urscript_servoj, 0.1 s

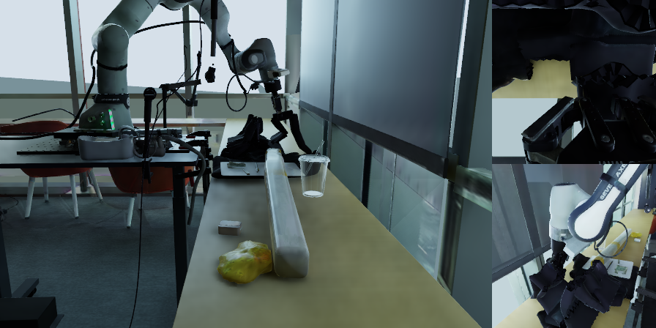R joints 30 39 -8 -103 -2 156 24, 663 254 184, 24 0 -97, -3 100 0, 30. Camera 512 -1566 365, 0 98 -22, 100 0 0
servoj([0.5158, 0.6879, -0.1445, -1.8033, -0.0342, 2.7203, 0.4129])
rq_move(168)

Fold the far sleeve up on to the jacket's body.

servoj([0.5289, 0.6453, -0.1552, -1.8594, -0.0369, 2.7470, 0.4308])
rq_move(255)
